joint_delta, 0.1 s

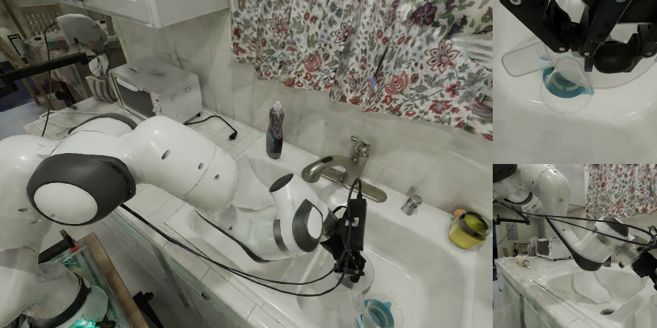R joints -25 38 -18 -98 -67 167 -84, 603 -516 18, 26 -67 -69, 93 36 0, 35. Camera 187 -490 687, 51 50 -70, 70 -72 0

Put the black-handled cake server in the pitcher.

R500500500500500500500470
